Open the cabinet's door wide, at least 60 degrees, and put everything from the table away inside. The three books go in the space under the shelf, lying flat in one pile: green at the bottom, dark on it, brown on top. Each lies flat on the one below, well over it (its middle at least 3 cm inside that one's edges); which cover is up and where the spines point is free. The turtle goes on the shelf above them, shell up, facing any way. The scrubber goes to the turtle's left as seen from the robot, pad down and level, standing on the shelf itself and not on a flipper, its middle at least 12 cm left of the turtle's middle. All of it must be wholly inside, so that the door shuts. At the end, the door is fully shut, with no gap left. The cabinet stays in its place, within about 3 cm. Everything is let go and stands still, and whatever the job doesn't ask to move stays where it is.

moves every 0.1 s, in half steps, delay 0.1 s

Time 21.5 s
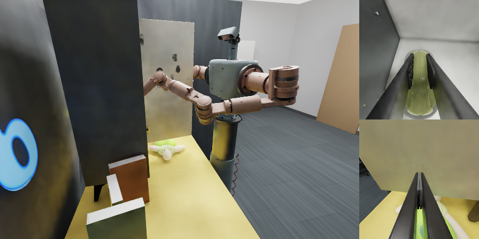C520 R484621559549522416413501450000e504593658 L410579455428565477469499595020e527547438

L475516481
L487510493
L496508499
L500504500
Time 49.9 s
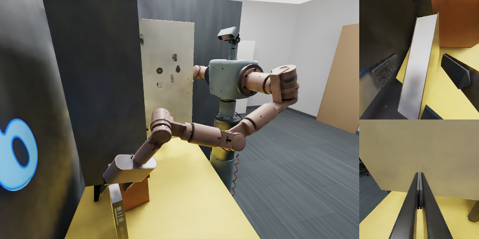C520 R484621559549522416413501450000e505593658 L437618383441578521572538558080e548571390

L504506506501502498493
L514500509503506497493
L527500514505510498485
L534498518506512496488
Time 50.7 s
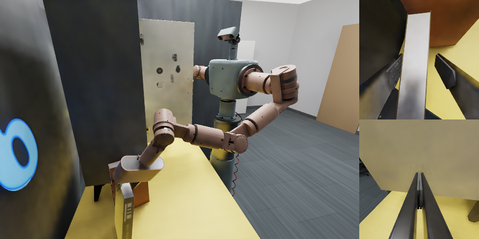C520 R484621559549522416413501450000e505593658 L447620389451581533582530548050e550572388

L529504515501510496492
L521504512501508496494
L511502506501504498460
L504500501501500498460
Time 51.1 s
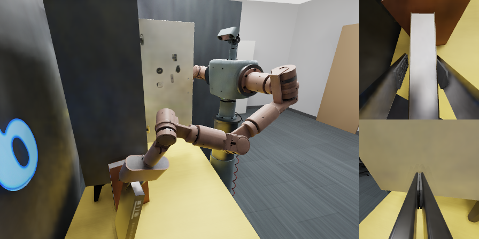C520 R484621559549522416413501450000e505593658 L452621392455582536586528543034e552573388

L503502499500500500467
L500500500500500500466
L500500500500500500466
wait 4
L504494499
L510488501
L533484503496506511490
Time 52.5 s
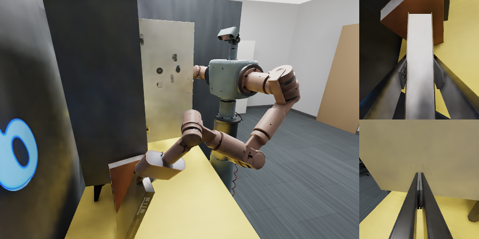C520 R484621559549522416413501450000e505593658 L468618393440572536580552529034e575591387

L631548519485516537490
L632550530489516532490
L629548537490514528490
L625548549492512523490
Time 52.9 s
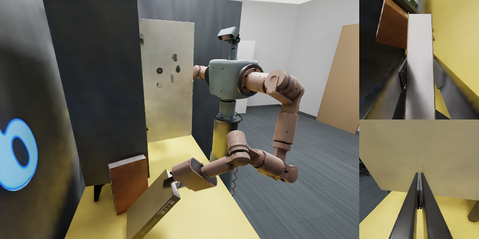C520 R484621559549522416413501450000e505593658 L494627399428558537566574513034e611606395

L622546556494510521490
L612542574498510518490e635510599
L601540585500508517490e617500607
L578536602502506518490
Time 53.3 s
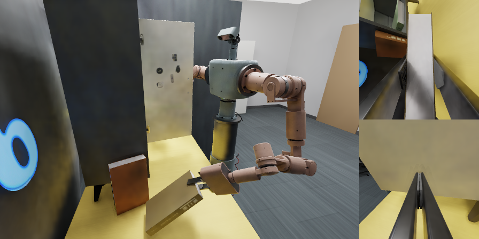C520 R484621559549522416413501450000e505593658 L516635413422548541554584504035e639609413

L562536611505502517490
L540534625505498517490
L526534630503494516490
L510522637503492516490
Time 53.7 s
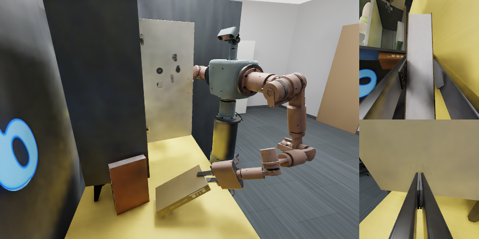C520 R484621559549522416413501450000e505593658 L525642436417537541542591504035e653606438

L503512639503492516490
L498490637500492517490e536452596
L495472634500492517490e567452484
L487454627500496519490
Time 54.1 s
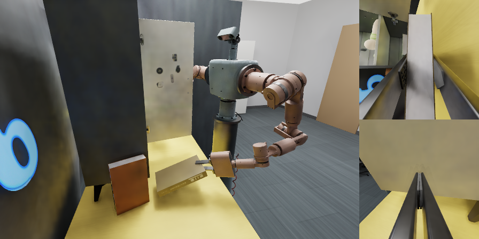C520 R484621559549522416413501450000e505593658 L523639463410526534529595506034e659600454

L484448622497502520490
L450440599496504524490
L419440571492502527490
L390444548492500527490
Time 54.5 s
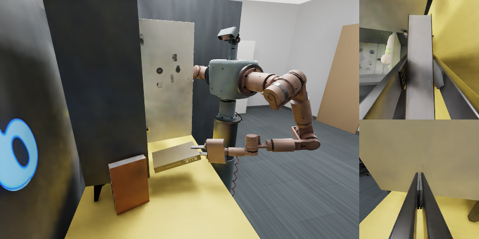C520 R484621559549522416413501450000e505593658 L514629484407512535514599503034e657602443

L377452535494502523490
L366466518496500518490
L363476510497498514490
L361488503499500508490e365534498
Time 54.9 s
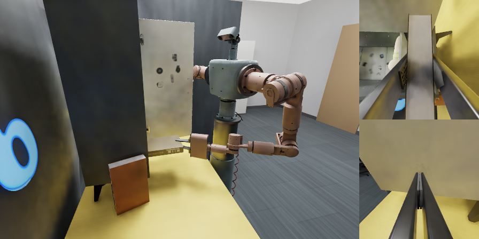C520 R484621559549522416413501450000e505593658 L489623490406502535502600500034e634612445

L363502496e365524486
L365504490494498504490
L371510488
L393512483
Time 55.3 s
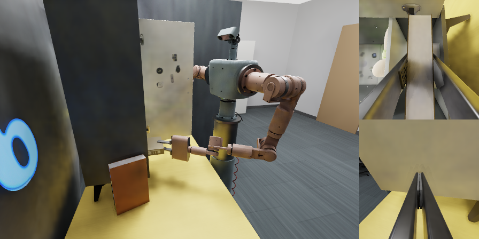C520 R484621559549522416413501450000e505593658 L461626488406501534501600500034e609615441

L418518481
L448514486
L471512492e461490473
L487510495
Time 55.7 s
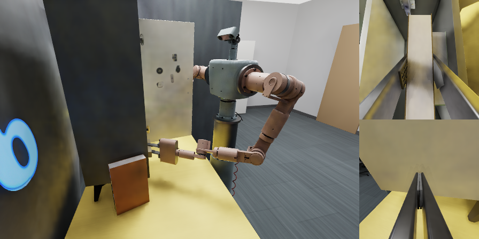C520 R484621559549522416413501450000e505593658 L449630485406501534501600501034e592614432

L494506500
L496502499500500500535
L498500499500500500535
L500498500500500500523
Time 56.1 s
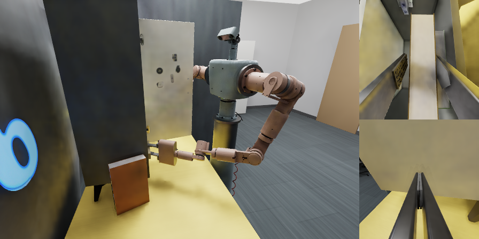C520 R484621559549522416413501450000e505593658 L449630485406500534501600500068e590613431

hold
hold
hold
L513506505
L527512508
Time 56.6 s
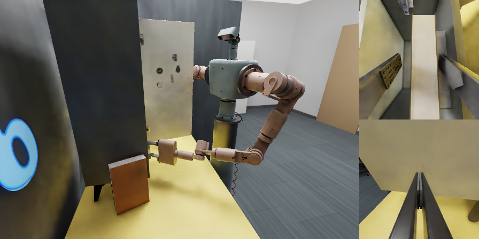C520 R484621559549522416413501450000e505593658 L449629485406500534500600500068e593614432

L554510515
L577506521
L565504519
L544502514
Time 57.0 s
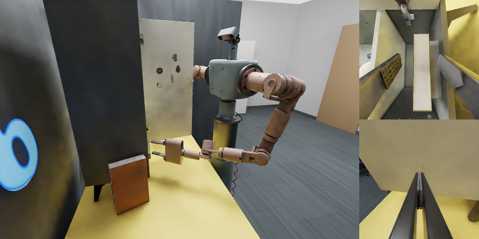C520 R484621559549522416413501450000e505593658 L462631490406500535500600500068e602615435

L521482507501500498491
L508466501500500500491
L492462497504500501486
L480470495503500499489
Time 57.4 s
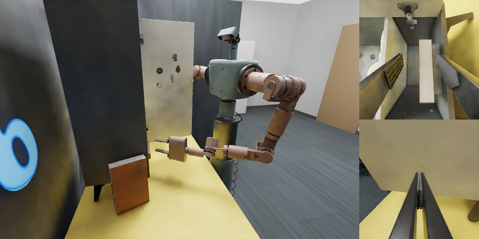C520 R484621559549522416413501450000e505593658 L463626490406500535500600500055e607616440

L458482492500500500495e470496523
L442492490
L439498487
L440496485e438492482
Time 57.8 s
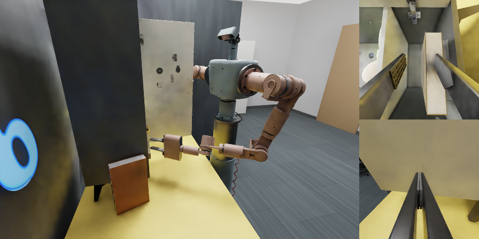C520 R484621559549522416413501450000e505593658 L453623488406500535500600500050e600615442

L455496488e453492488
L469496493
L482498498
L488498498
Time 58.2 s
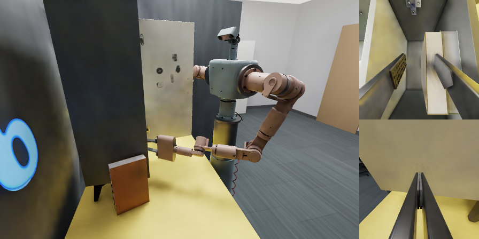C520 R484621559549522416413501450000e505593658 L446623486406500534500600499050e592614439

L496500499
hold
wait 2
L515500501
L530500504
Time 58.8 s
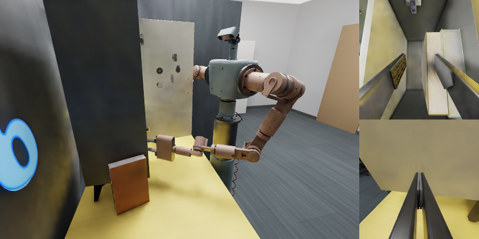C520 R484621559549522416413501450000e505593658 L446622486406499535499600500050e595614440

L565504498505500493500
L594506491508498488500
L593512459523496472507
L582514431534494459507
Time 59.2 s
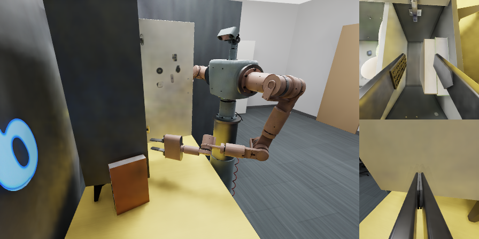C520 R484621559549522416413501450000e505593658 L463624484407507535511599507054e607615449

L563510414537488456508
L546508412535486455505e510488544
L534504410534484457506e487498512
L529504406532482458500
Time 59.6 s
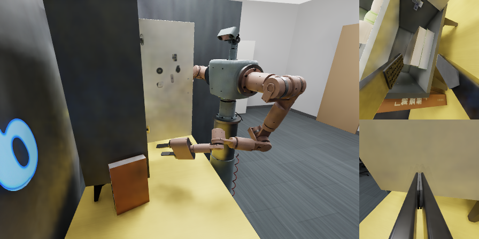C520 R484621559549522416413501450000e505593658 L473626465410529531539584536064e613612461

L520498407533476461505
L511488409534474463500e446508472
L503482410534472465506e434508458
L495476407532470469505
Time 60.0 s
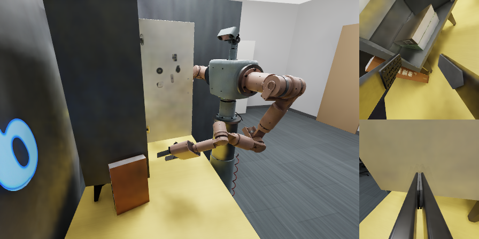C520 R484621559549522416413501450000e505593658 L476625447415547526551556566071e602613458

L484466414533468472506
L476458419537466475500e404492442
L469446427537464479505e408486435
L469444425533464480500
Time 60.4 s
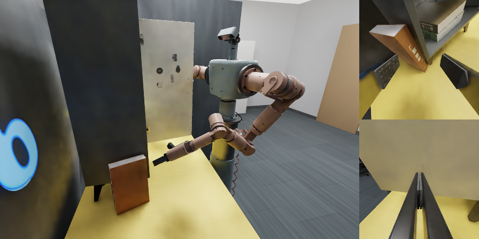C520 R484621559549522416413501450000e505593658 L473618430420557519539524589079e584611449

L461442437536462481500
L456440446538462484500e406460447
L446448460538464484500e416458443
L440456460536464481500
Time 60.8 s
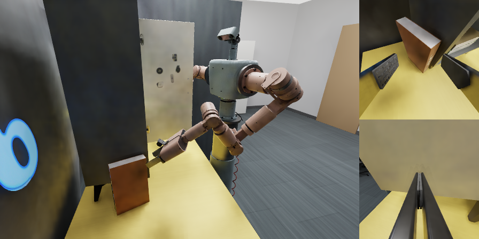C520 R484621559549522416413501450000e505593658 L464608419425564514513493599080e565603441

L431466473539464480500
L423474485538464482500e426440463
L421484495538466482500e438444459
L424490494536468481500
